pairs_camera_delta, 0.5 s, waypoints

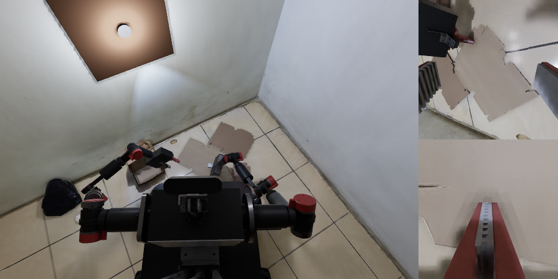R 21 217 1557, -29 36 89, 30 -84 44, 0. L -221 149 1352, 62 37 70, -77 48 43, 70. Camera 1490, 0 -48 -88

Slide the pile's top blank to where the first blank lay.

R: position x=-5 y=+20 z=-9 rotation rx=-0.2 ry=-7.4 rz=-10.1 | L: position x=+0 y=+0 z=+0 grip=+1
